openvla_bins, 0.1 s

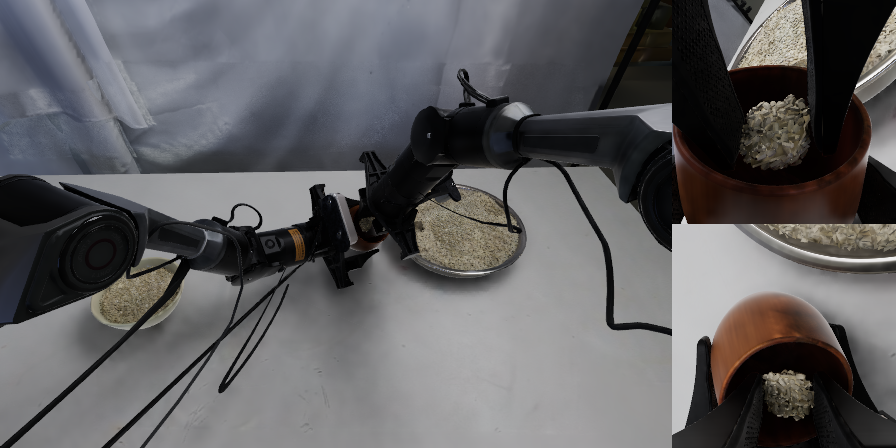R 54 -1 605, -30 41 86, 34 89 -31, 25. L 47 7 646, 78 -16 60, 28 95 -12, 75. Camera 495, -2 -74 -67

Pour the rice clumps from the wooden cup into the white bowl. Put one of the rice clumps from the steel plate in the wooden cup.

140 124 125 124 135 131 101 128 128 128 128 128 128 153
